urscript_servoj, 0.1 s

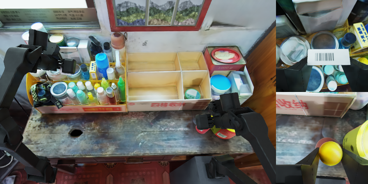R joints 8 51 51 -66 2 4, 195 -367 167, 42 3 -91, 7 -100 0, 31. L joints -10 101 112 -66 0 1, 430 317 287, 57 -9 -82, -17 -98 -1, 44. Camera -88 -17 860, 54 -2 -84, -3 -100 1
servoj([0.1414, 0.8819, 0.8950, -1.1472, 0.0281, 0.0676]) # right
rq_move(164) # right
servoj([-0.1680, 1.7677, 1.9605, -1.1557, -0.0057, 0.0098]) # left
rq_move(125) # left

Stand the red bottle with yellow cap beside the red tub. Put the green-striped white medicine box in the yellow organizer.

servoj([0.0711, 0.8265, 0.8575, -1.1659, 0.0329, 0.0780]) # right
rq_move(183) # right
rq_move(142) # left
